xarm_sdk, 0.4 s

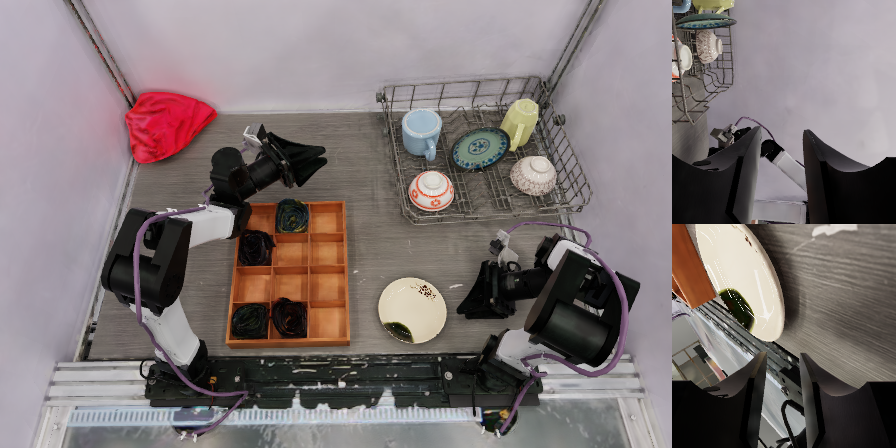R 130 -270 53, 12 70 -71, -12 -70 -71, 25. L 403 41 248, 57 -82 5, 3 8 100, 30. Camera -170 -5 965, 49 1 -87, -1 -100 -2
right.set_servo_cartesian([130.0, -269.9, 52.7, -134.9, -0.2, -9.6])
right.set_gripper_position(255)
left.set_servo_cartesian([402.9, 41.3, 247.6, 87.0, 4.1, 34.3])
left.set_gripper_position(301)

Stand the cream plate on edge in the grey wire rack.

right.set_servo_cartesian([130.2, -262.3, 44.3, -135.1, 0.0, -9.2])
right.set_gripper_position(261)
left.set_servo_cartesian([403.0, 41.3, 247.3, 87.0, 4.1, 34.3])
